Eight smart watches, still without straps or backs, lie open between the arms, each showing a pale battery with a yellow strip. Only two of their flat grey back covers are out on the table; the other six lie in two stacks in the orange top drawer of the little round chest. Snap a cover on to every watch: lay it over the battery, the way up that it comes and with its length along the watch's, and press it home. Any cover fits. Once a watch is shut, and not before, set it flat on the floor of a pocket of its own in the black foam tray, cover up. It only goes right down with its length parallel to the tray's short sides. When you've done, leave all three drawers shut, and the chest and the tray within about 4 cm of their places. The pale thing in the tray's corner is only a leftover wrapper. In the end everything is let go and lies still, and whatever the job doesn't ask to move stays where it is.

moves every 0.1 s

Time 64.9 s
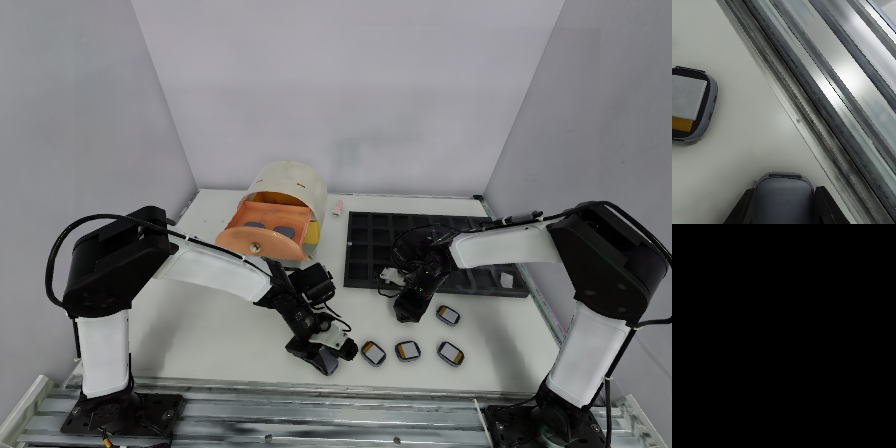C541 R547666361487599507445499416066 L502663325549580466444499417040

R500500500500500500473 L486516499501499508500
R500500500500500500482 L493508500501499504500
R500500500500500500495 L499500501501499500500
R500500500500500500495 L499500501501499500524
R500500500500500500495 L498500501501499501524
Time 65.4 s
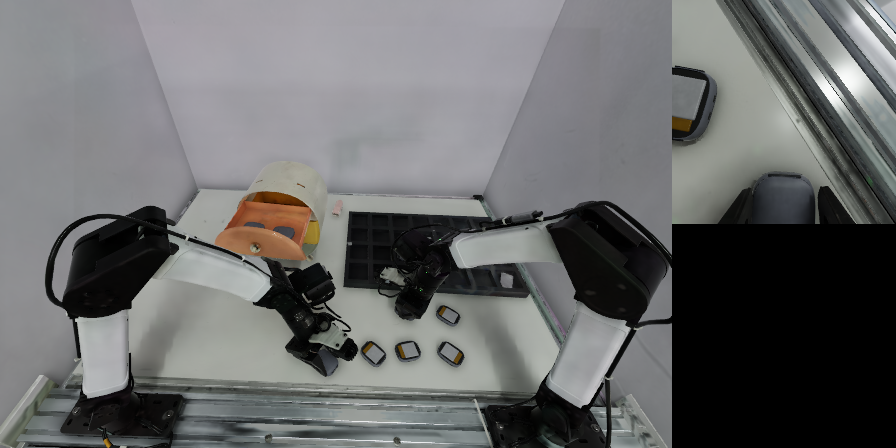C541 R547666362487599507445499416045 L501663325549580465444498417054

R500500500500500500505 L498494501501499501519
R500499500 L500486502
R500493500 L501473502
R500486500 L503460503
R493481496 L500448509502497497500
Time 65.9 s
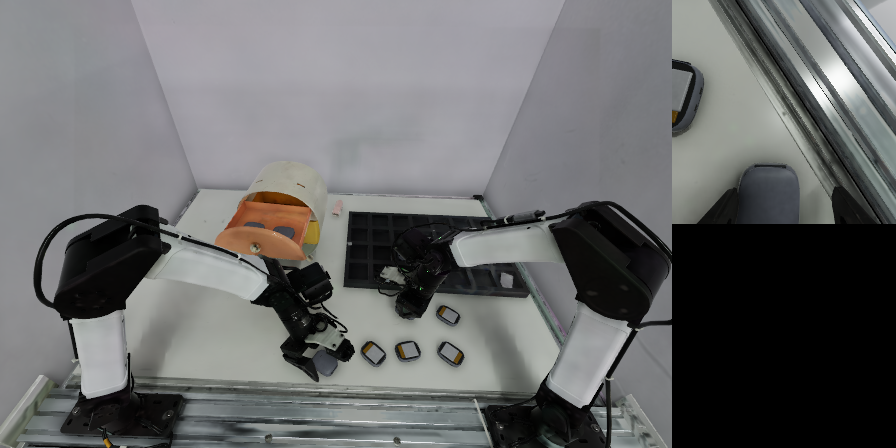C541 R547664362487599507445499416045 L499660324546581464444495417064

R486479492 L497442515502494495500
R481480487 L490442518501492496500
R486488489 L491457516501493497500
R485494488498502499500 L490459517500492497500
R483498487499503499500 L488459517499492497500
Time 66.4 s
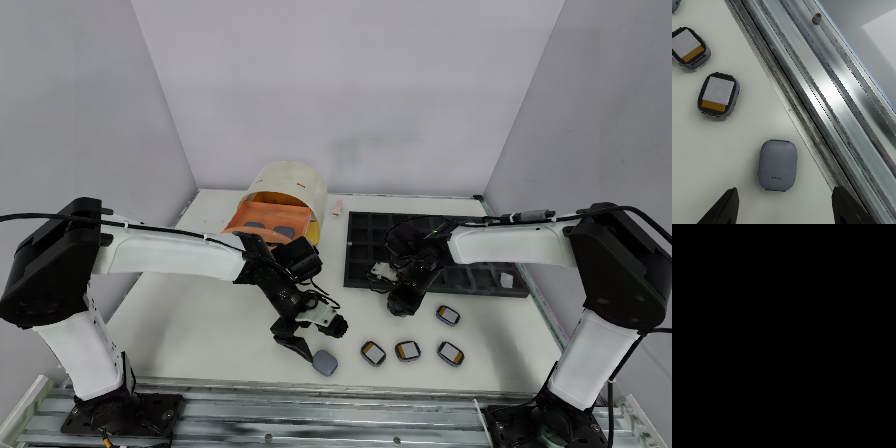C541 R540657358486599507448499415045 L495646328550580468449498414064

R476499484499503499500 L484452519499490496500
R481501488499503499500 L489457517500492495500
R483507491499504499500 L489455516500492494500
R485514492499504497500 L487455514499492495500
R481519489499504497500 L483451517498490495500
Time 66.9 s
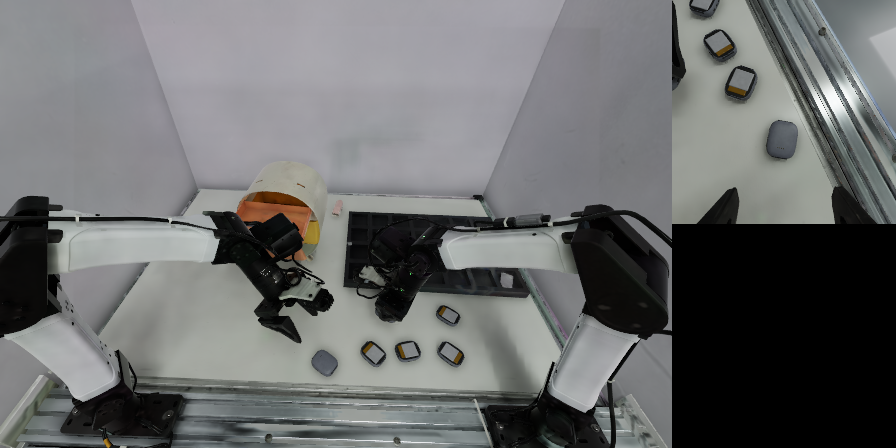C541 R532656353485599508448499415045 L489634333555578472457498410064

R484517491499503498500 L488457515499492495500
R490518497500503499500 L487455513500492495500
R496518504500504499500 L485456511499492496500
R498523506501503499500 L481452513499491496500
R500522504500503499500 L486458512500492495500
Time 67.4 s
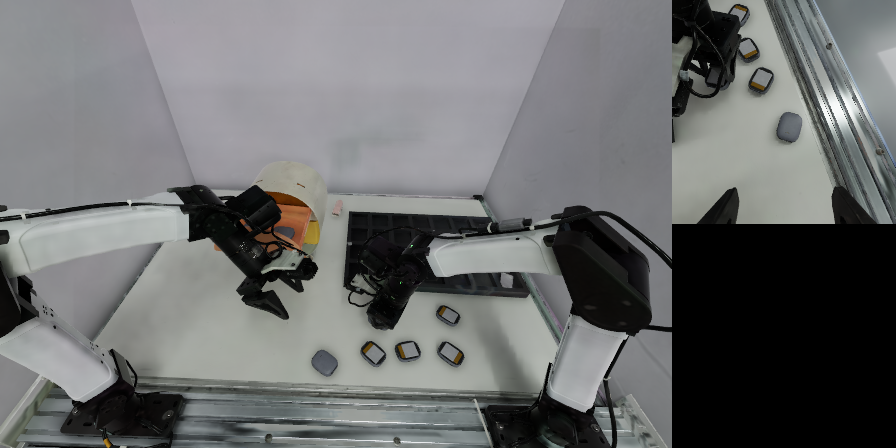C541 R528659351485599507447498415045 L482621338561576477467498406064

R500520503 L485457512500493495500
R502519501 L483458512499492496500
R503519501499502498500 L480453517499491496500
R504519500499502497500 L484460513500493496500
R505519500499502497500 L483461514500493495494
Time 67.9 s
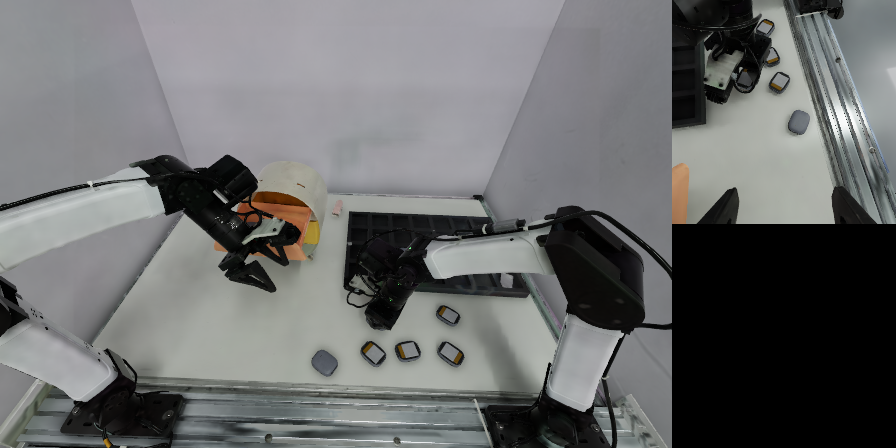C541 R527661352485598508447498415045 L476609344565574483477498403063

R505518500499502498500 L482463515500493495494
R504517500499502498500 L479458523501491495495
R505517499499502498500 L485464518502494495500
R505516500499502497522 L485467519502494495500
R505516499499502497522 L484473522500494496500
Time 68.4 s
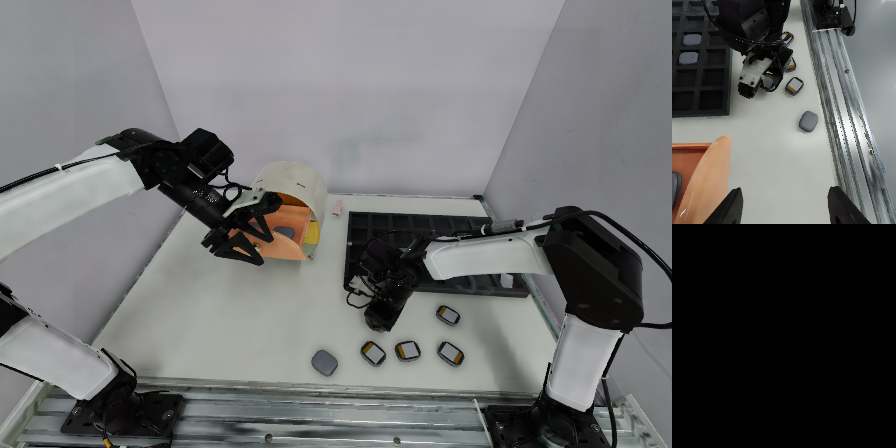C541 R527661352484598508447499415049 L470600351569571489486499401059

R505515499499502497517 L480469530500492496500
R505514499499502498500 L486475525501494496500
R504508499 L486479524500495496500
R501502501 L484482525500495496500
R499498502 L480478536501493496500
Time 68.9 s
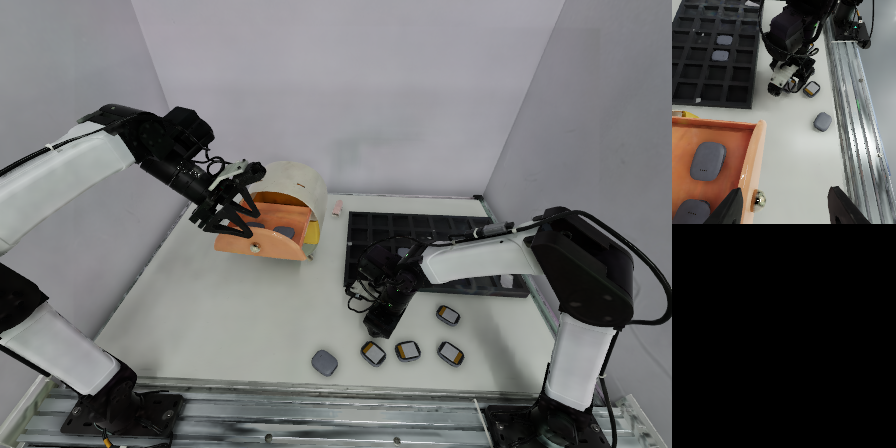C541 R529665351487599507446499416066 L464592361573569496497498400059

R500498502 L484483528501494497500
R500491501 L484488527501496497500
R500484501 L483494527501497497500
R500478501 L478495537501496496500
R500478501 L483496529502497497500
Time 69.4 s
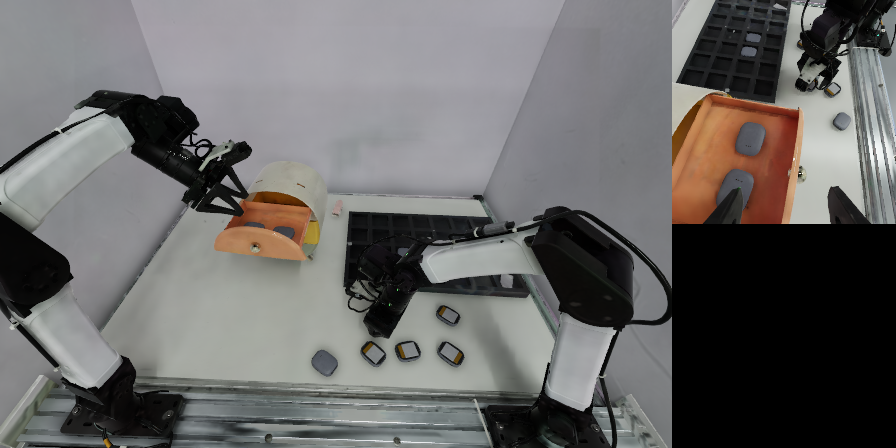C541 R529665351487599507446499416066 L455590376574567503507497400059

R494475498 L484502525502499498500
R489474493 L484508523503501498500
R485471490 L480512529503501498500
R486474491 L483510526503500499500
R485478488502500502500 L489516522503502499500
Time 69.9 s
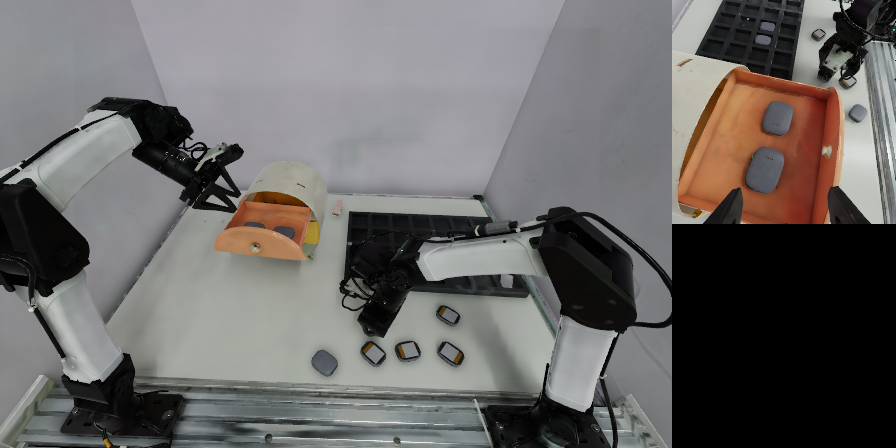C541 R525661349487599507446499416066 L448597384574567504509495401059

R484482487502501502500 L494520518504504499500
R480482484502501503500 L493527521505504499500
R472483481502500504500 L499532517503506503500
R469485480502501504500 L506531512503509506500
R467487478502501503500 L513526506504512509500
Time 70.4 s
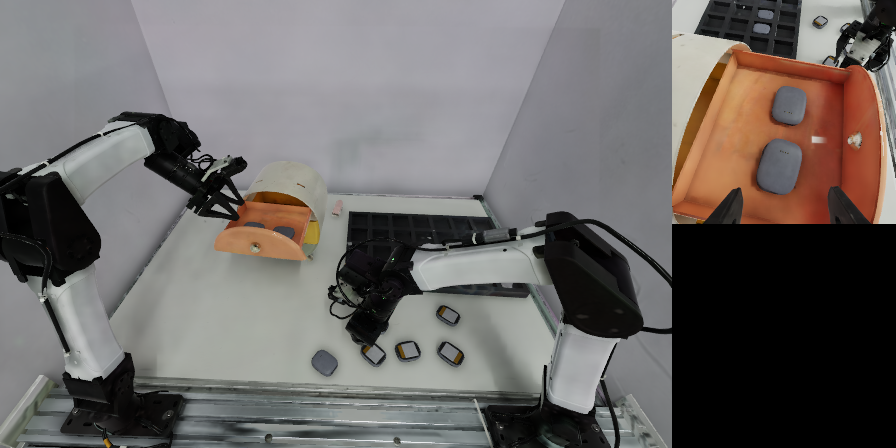C541 R517658343484598509446499416066 L448607388573568499503495400059

R466492477502502502500 L516525502504514511500
R467495477501502502500 L517525502505515513500
R469495477501503501500 L515524503506515513500
R468491478501503502500 L509519504505510511500
R468488478502503502500 L505513503504506508500
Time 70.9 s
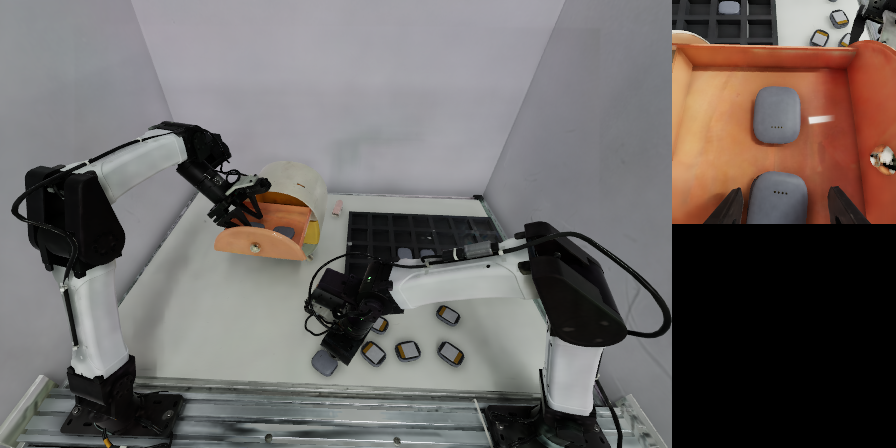C541 R503657334481598511446499416066 L456616387565576489486497401059

R471492479502502501500 L500507504504502505500
R476497481501502500500 L499503505504501503500
R484501486 L497502506503500503500
R493506493 L497503504502500503500
R498507497 L498503504502500503500
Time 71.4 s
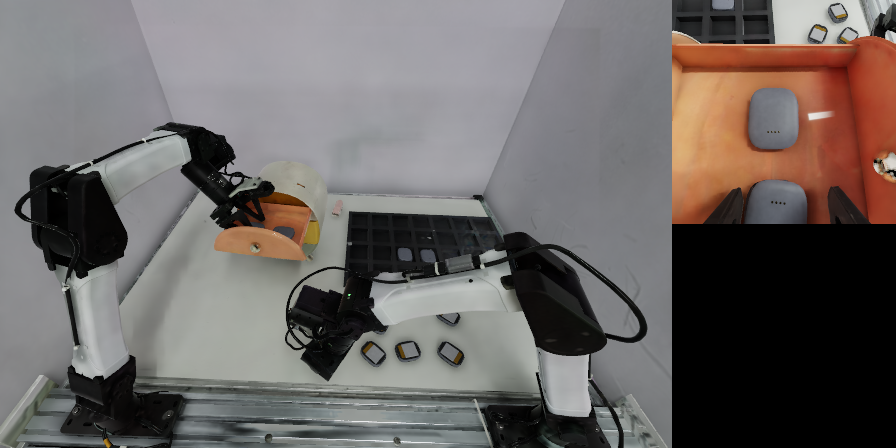C541 R496658328480597512445499417066 L457617387563577488485497401059

R499508500 L498503504502500503500
R499509499 L498502504
R499510499 L498502504
R500507499 L498502503
R499507499 L499502503
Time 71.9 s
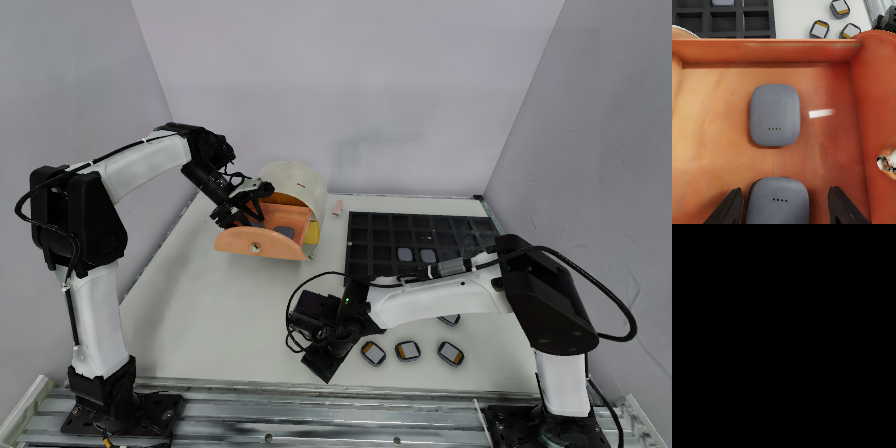C541 R496661328481597512444499417066 L456618387562578489485498401059

R499507499 L500503503
R499509499 L501503502
R500508499 L501503502
R500505499 L501503501
L501502500
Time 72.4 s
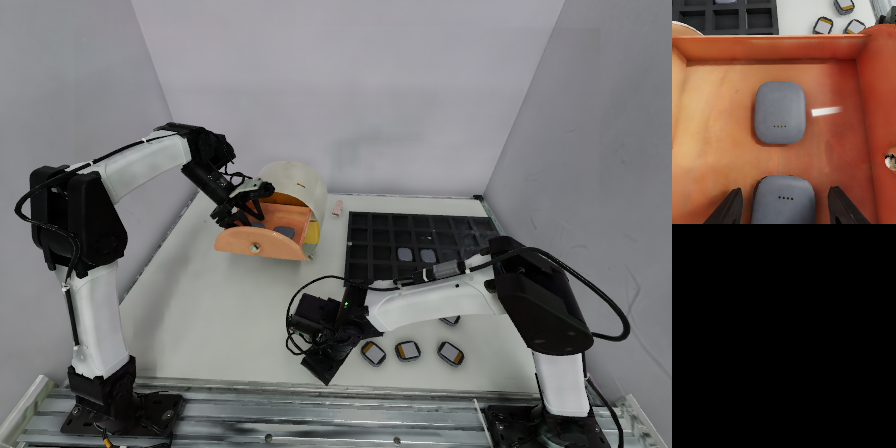C541 R495664328481597512444499417066 L456618388561578490485499401059

L501503499
L501502499
L501502499
L500502499
L500502499
L500502499
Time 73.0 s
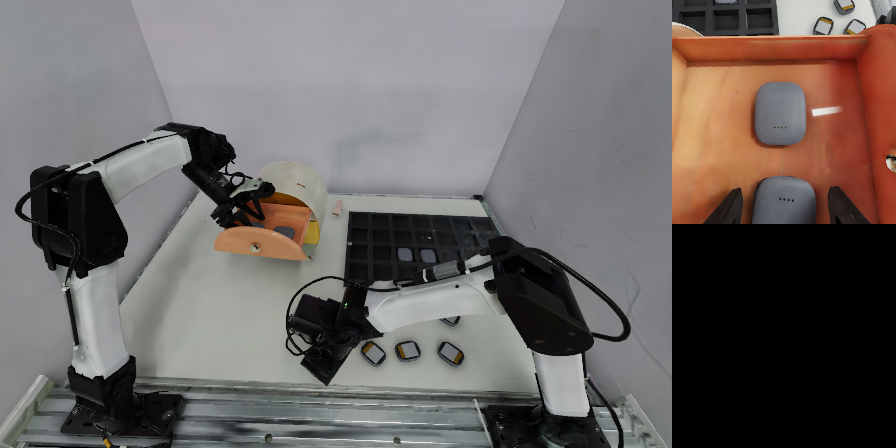C541 R495664328481597512444500417066 L456618388561578490485500401059

L500502499
L500502499
hold
hold
hold
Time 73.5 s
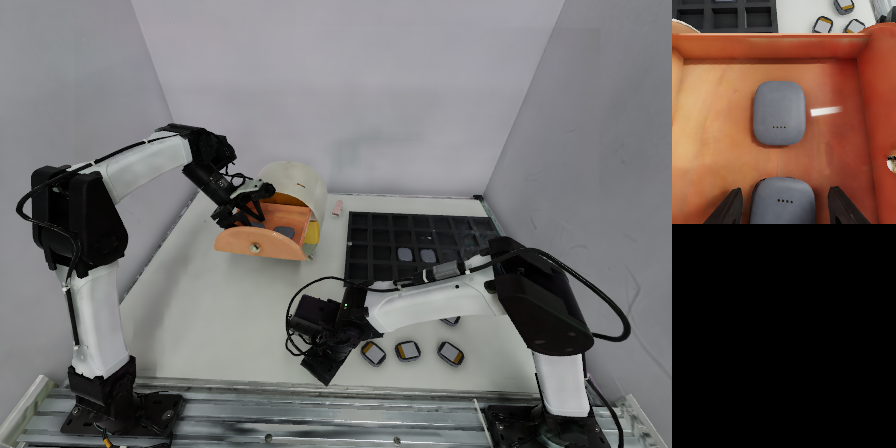C541 R495664328481597512444500417066 L456619388561578490485499401059

hold
hold
R500500500500500500470 L500500500500500500477
R500500500500500500470 L500500500500500500477
R500500500500500500480 L500500500500500499485
R501500500500500500494 L500500500500500500495
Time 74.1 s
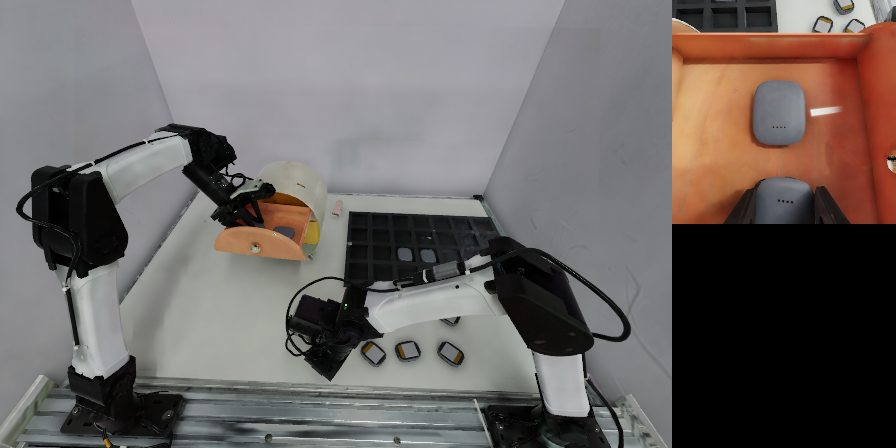C541 R495664328481597512444499417042 L456619388561578490485498401041

R501500500500500500494 L500499500500500499495
R500500500500500500494 L500499500500500499495
R500499500500500500504 L500499500501500500505
hold
R500492500 L500493500
R501486500 L500487500
R513473512500507500500 L504475500500495498500
R525461523500514500500 L508464501501490497500
R533457534501519501500 L510458500501487496500
R535457541501522502500 L511454498501486495500
R535467539501521501500 L510451498503487494500
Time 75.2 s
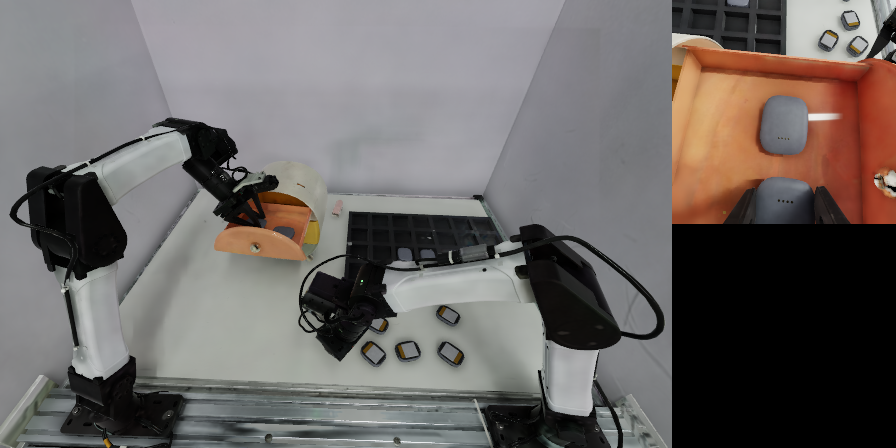C541 R503655336483597515433500426042 L458614388562578493496494400041

R534479537500520500500 L520450498505492494500
R533485537499520500500 L530453497505498495500
R531486538500519500500 L538458496505502496500
R527485542501519501500 L542469493503505497500
R524486543501519502500 L540485490499505499500
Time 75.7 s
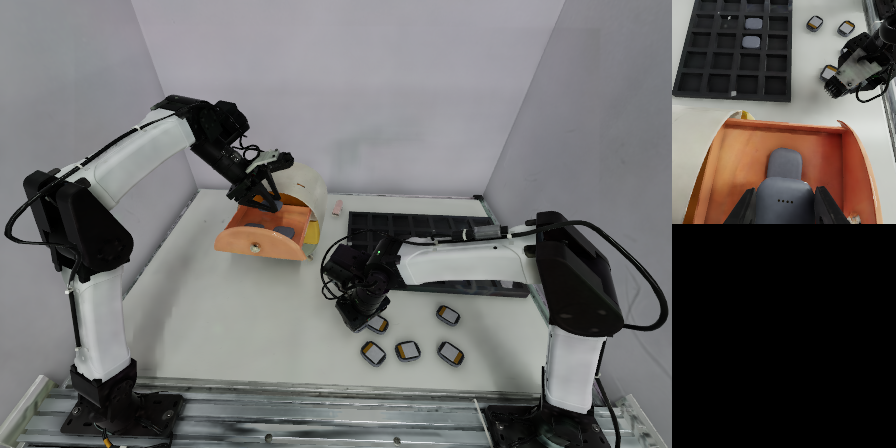C541 R514654350489598518418501442042 L471600387566575498495501400041

R522487544501518502500 L539492489497505500500
R519487547501518503500 L538494486498505500500
R516488550502518503500 L537493484500506499500
R515492549501517502500 L535494481501506499500
R516496549500517501500 L534497480502506499500
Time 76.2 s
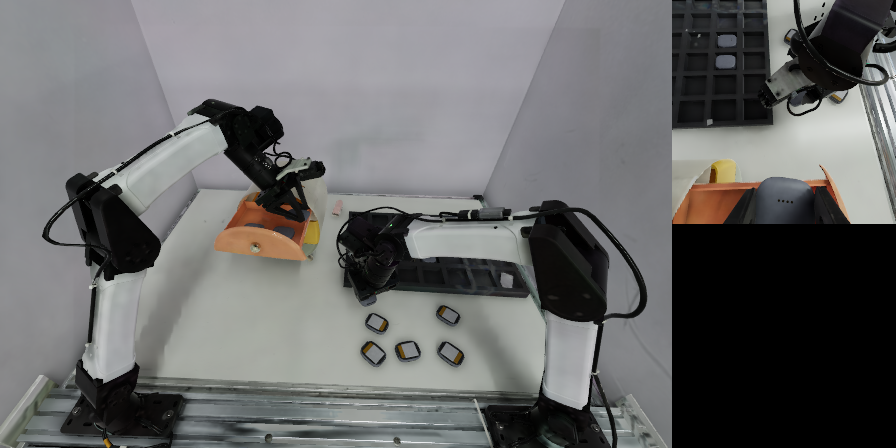C541 R521652367491597521408500460042 L487602379565575488485496401041

R517496548500517500500 L533500479502506499500
R517494548500516500500 L532503479503506499500
R517491548500516500500 L530510478503507499500
R518491548500516500500 L527514477503507499500
R520492547500516500500 L525512477504507498500
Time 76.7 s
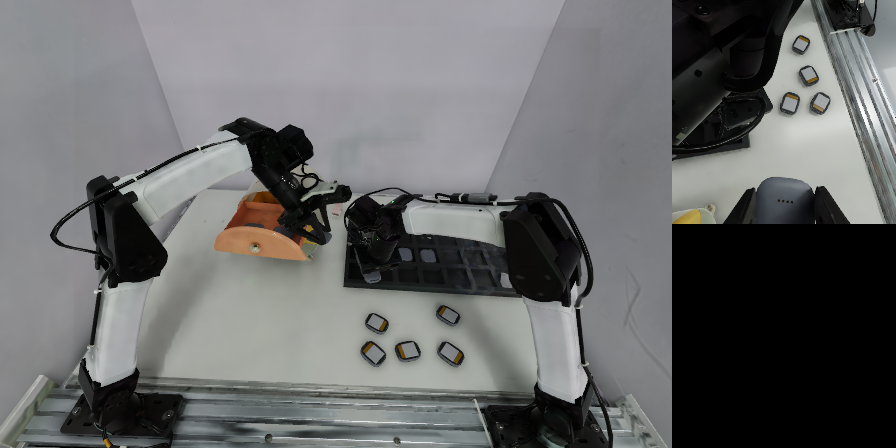C541 R527652385494597522403499477042 L499609368561576478474493404041

R521493546500516500500 L524509478506507497500
R522493545499516499500 L524504478507507495500
R521492545499516499500 L523502478507507494500
R522495545499516499500 L524504479507507493500
R523500543499516499500 L524506480507508492500
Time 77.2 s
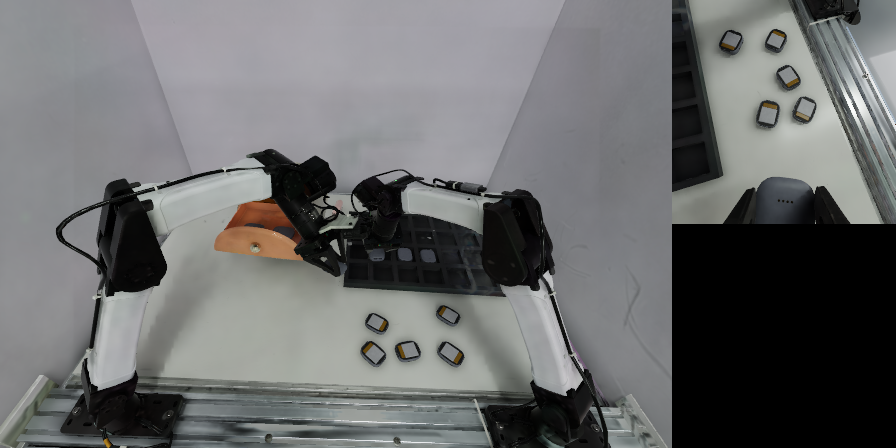C541 R532651403498597524400499494042 L507621357557577470464491407041

R524503539499516499500 L524507482507508492500
R519506526499512499500 L524508483506508492500
R514507513499508499500 L525509483506509491500
R508506504499505499500 L525512483505509492500
R505502503500504500500 L526517481504510492500
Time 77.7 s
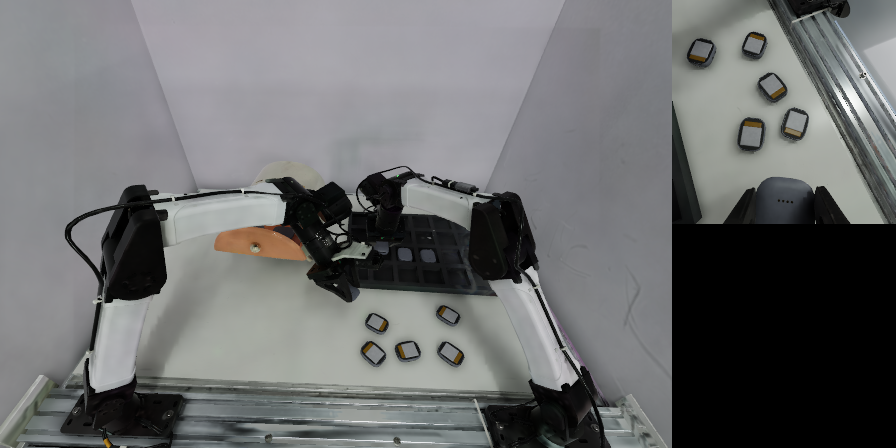C541 R537654410501597523400500503042 L513629348556576467455493411041

R505502503500503500500 L528520480503511493500
R505501503 L527524480502511494500
R505501503 L527527478501511494500
R504501503 L526526476501512494500
R504501503 L525523477501511493500
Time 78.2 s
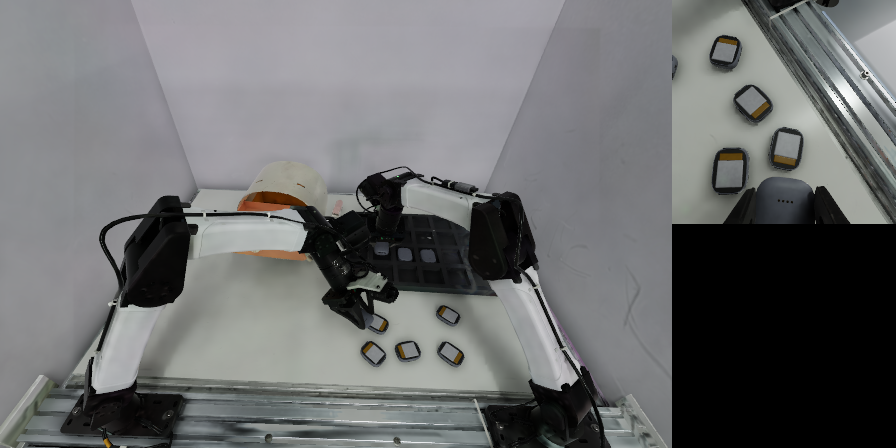C541 R537654410501597523400500504042 L522642338552576460444495417041

R504501503 L524521479501511493500
R503500502 L521518483501509493500
R503500502 L518514487500508494500
R503500502 L515511489500506494500
R502500502 L513507491500506494500
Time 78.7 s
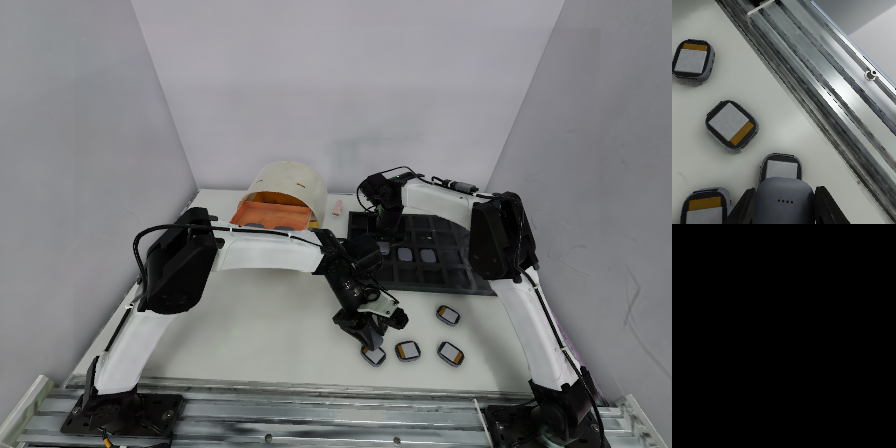C541 R537654410501597523400500505042 L526651332550575457438495421041

L512504492500505494500
L511502493500505495500
L508503495500504495500
L507504497500504496500
L506503498500503495500
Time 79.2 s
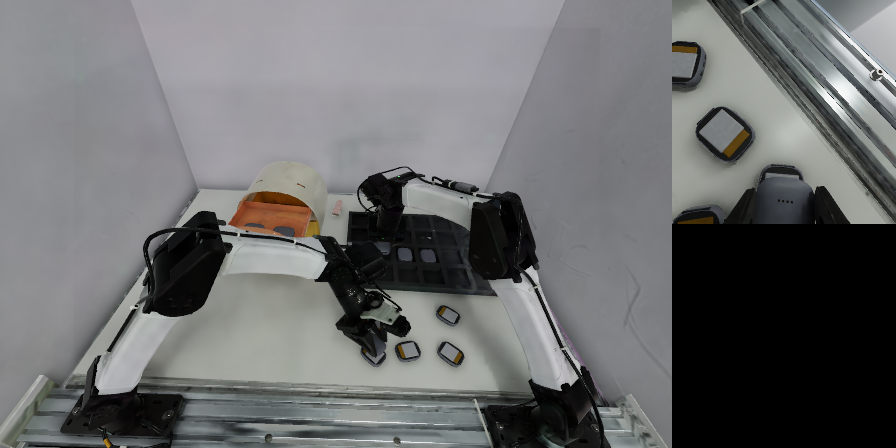C541 R538655411502597523400500506042 L528654331550574456436497423041

L506504498500503496500
L505502498500503496500
L505499498500503496500
L505497498500503496500
L505496498500503496500
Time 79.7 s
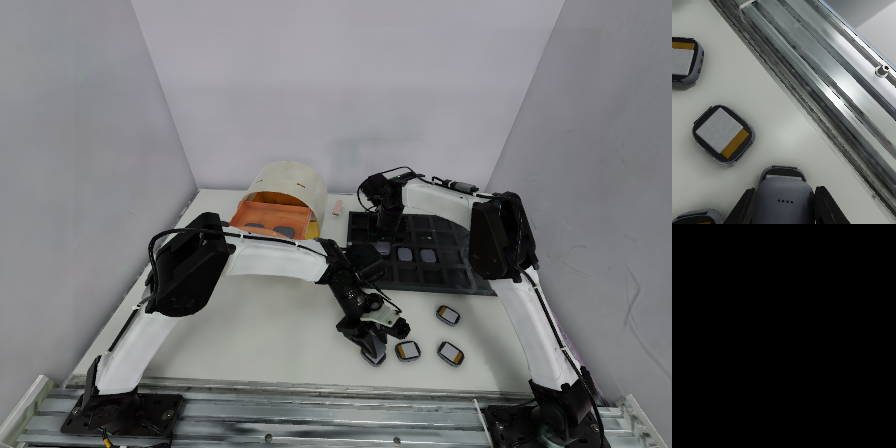C541 R538655411502597523400500506042 L528656331550574456436497423041

L505496498499503496500
L505496498499502496500
L504497498499502497500
L504497499500501497500
L502498499
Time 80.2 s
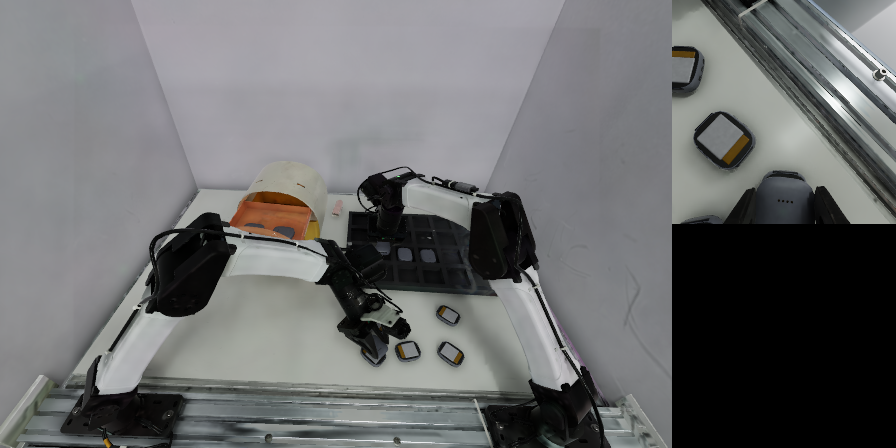C541 R538655411502597523400500506042 L529655330551573454435498424041

L501498500
hold
hold
hold
R500503500 L499506500500498501500
R501507499 L499511501500495501500
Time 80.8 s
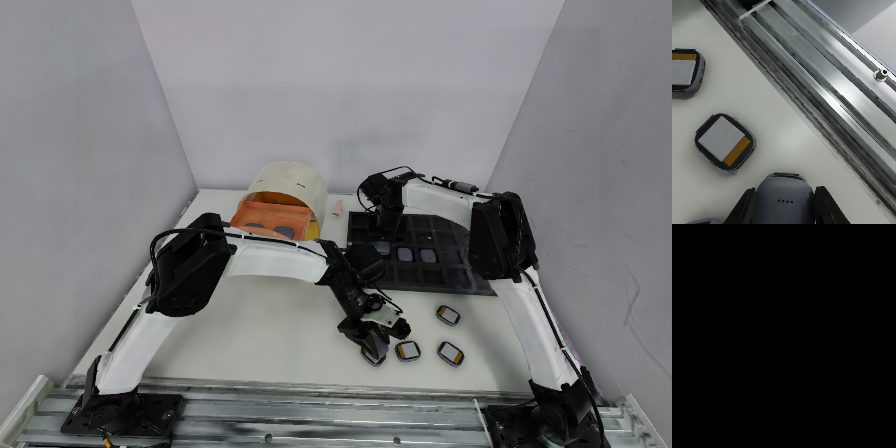C541 R538654411501597523400500506042 L529656330552572454435499424041

R501510499 L499514501500495500500
R502514498 L501513502500496500500
R502515497 L504509504501497499500
R502514497 L505507505501497499500
R502513497 L502513504501497501500
